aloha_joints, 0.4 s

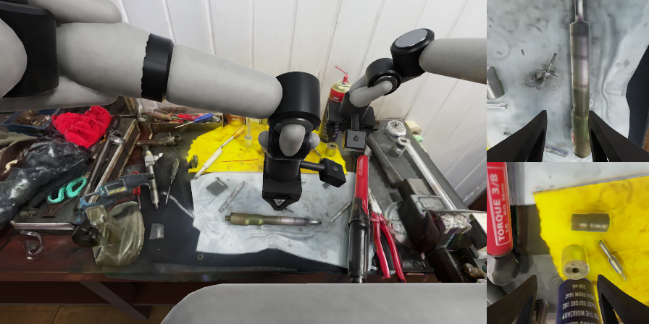R joints -72 40 -69 -71 -38 -50 -56, 545 -193 67, 11 -2 -99, 20 98 0, 52. L joints -85 26 -87 -116 46 66 -29, 357 -11 67, 0 -2 -100, -100 9 0, 36. Torso joints 689. Base. Camera 66 59 481, 69 0 -72, 0 -100 -1
[-1.477, 0.451, -1.522, -2.024, 0.810, 1.151, -0.500, 0.39, -1.253, 0.691, -1.203, -1.242, -0.661, -0.881, -0.982, 0.58, 0.689, 0.000, 0.000, 0.000]

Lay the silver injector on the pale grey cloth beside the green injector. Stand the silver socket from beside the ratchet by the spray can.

[-1.607, 0.691, -1.683, -1.954, 0.397, 0.590, -0.895, 0.39, -1.341, 0.846, -1.355, -1.467, -0.402, -0.423, -1.139, 0.59, 0.689, 0.000, 0.000, 0.001]
